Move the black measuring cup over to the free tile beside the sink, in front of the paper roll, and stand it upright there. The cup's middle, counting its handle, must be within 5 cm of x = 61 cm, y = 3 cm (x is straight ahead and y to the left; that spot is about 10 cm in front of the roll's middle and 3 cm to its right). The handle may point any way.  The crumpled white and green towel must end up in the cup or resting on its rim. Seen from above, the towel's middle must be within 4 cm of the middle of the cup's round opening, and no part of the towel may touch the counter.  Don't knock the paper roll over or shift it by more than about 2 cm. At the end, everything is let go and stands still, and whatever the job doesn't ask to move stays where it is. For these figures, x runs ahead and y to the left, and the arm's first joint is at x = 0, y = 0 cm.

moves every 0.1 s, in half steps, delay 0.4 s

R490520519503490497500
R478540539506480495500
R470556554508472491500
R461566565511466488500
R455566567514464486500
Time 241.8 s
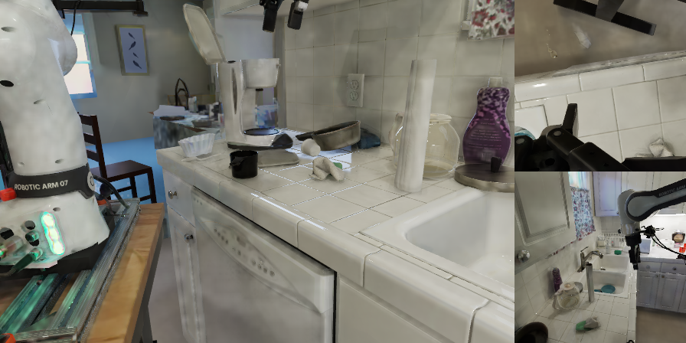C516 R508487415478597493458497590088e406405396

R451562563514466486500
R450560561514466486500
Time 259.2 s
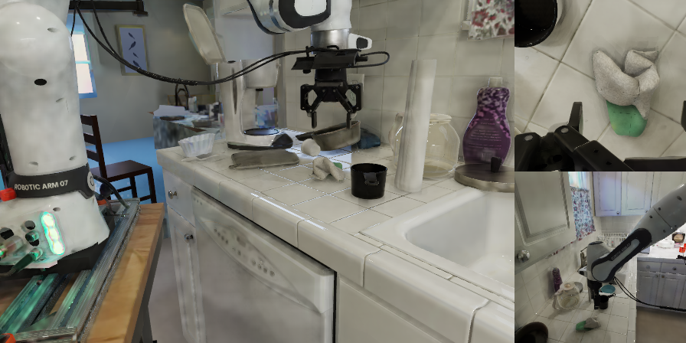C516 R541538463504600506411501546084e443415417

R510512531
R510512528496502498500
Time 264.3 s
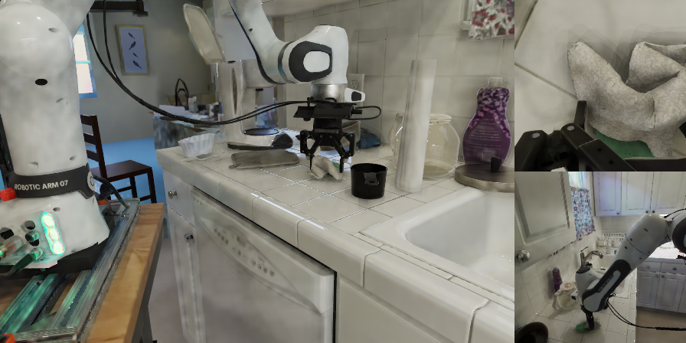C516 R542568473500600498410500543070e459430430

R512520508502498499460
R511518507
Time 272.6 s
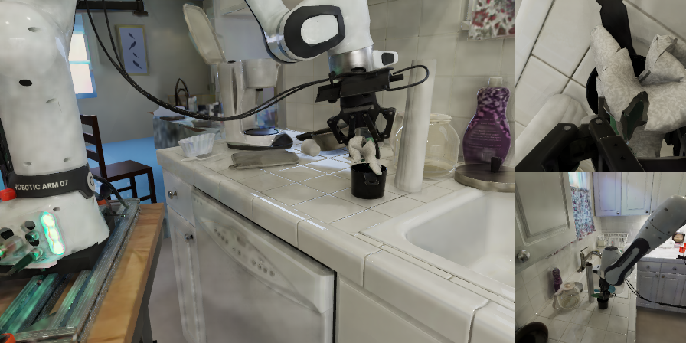C516 R556549435521598502411518542047e450418412

R500498500500500500508
hold
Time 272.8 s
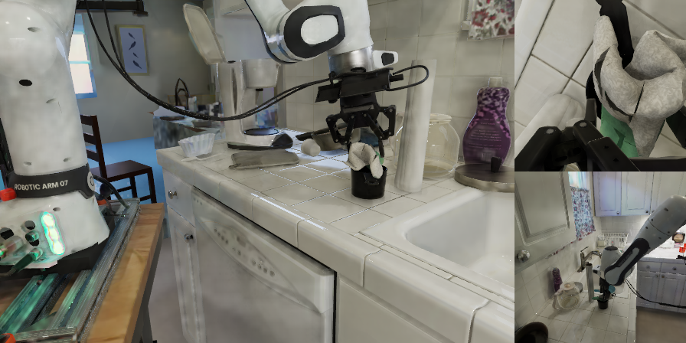C516 R556549435521598502411518542065e450418412

hold
hold
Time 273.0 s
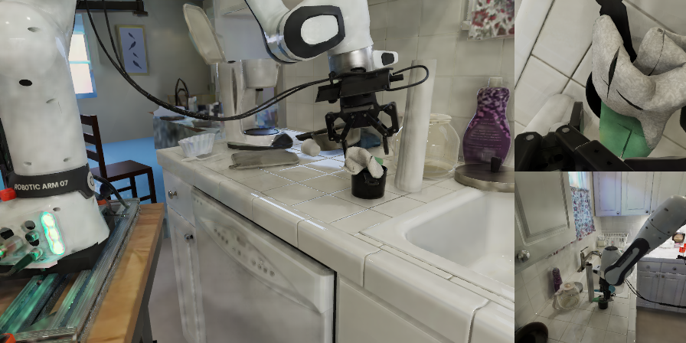C516 R556549435521598502411518542088e450418412

hold
hold
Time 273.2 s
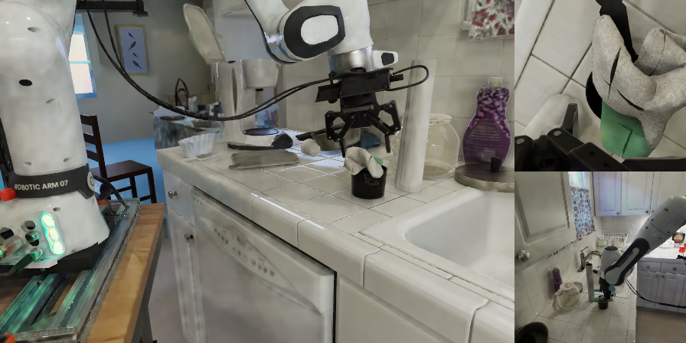C516 R556549435521598502411518542088e450418412

hold
hold
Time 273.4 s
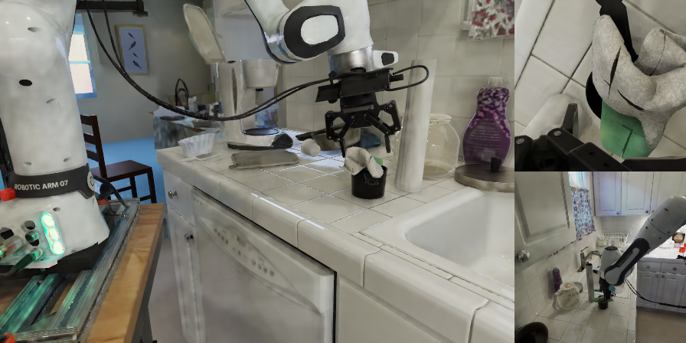C516 R556549435521598502411518542088e450418412

R497486500
R496476498
R487444498
R479418497
R462400493
R451390489
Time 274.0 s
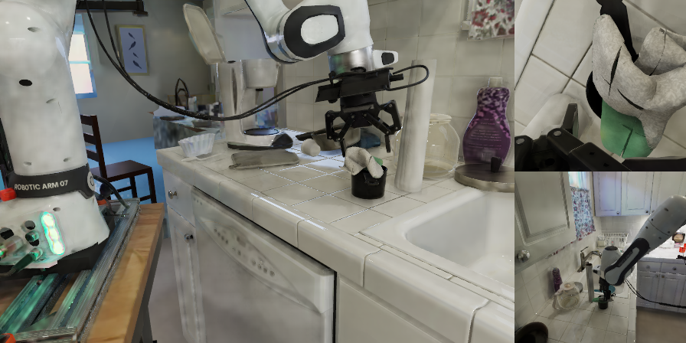C516 R556549435521598502411518542088e450417412

R439392486
R429396484495502504500
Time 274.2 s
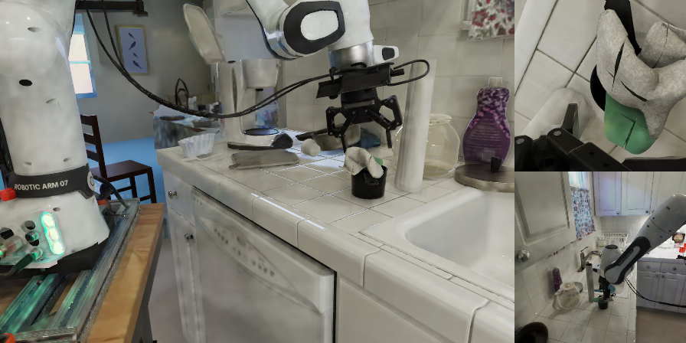C516 R557544436523597503411519542088e447416411

R440430485495502504500
R456462488495504504500
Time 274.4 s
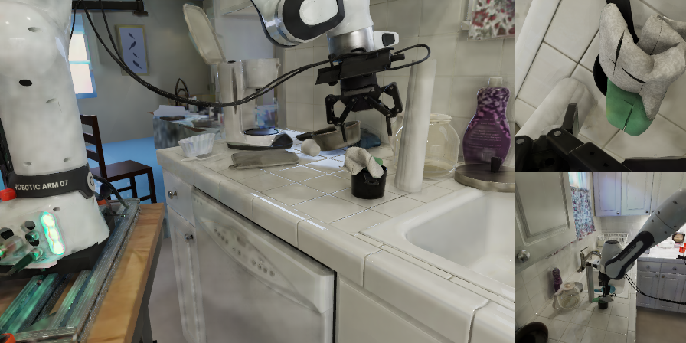C516 R556538436523597504411519542088e444414409

R470490489495504504500
R481504490493504504500
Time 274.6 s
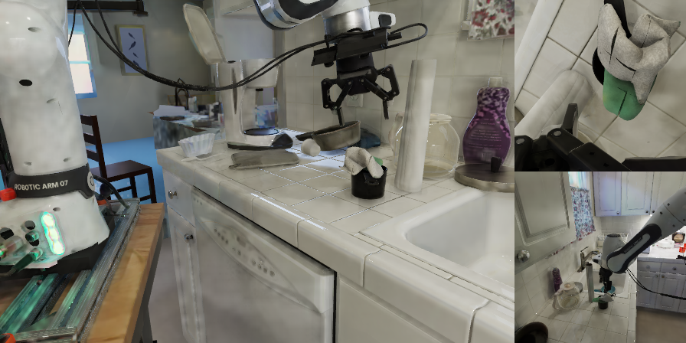C516 R552528436522597504411519541088e436410406

R487508490493504504500
R489506491494504502500
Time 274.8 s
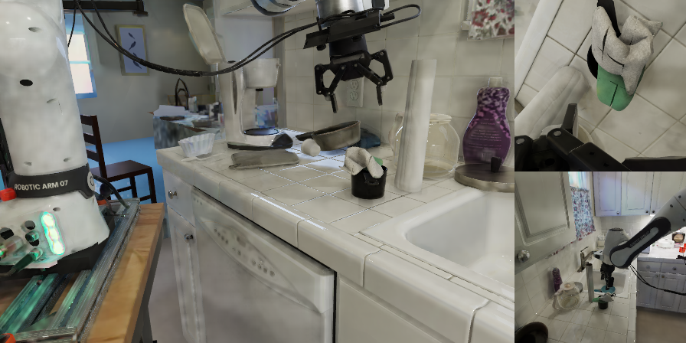C516 R550524435523597505411519541088e433409404

R492502494
R496500495
